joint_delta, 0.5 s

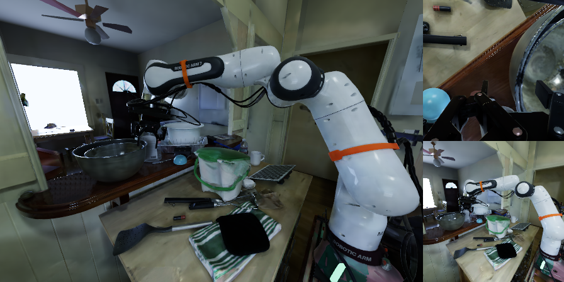R joints 5 31 20 -71 -4 110 57, 700 276 128, 10 18 -98, 56 80 20, 70. Camera 89 545 325, 64 -72 -27, -75 -66 2

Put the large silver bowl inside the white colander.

R506524496486493549505460
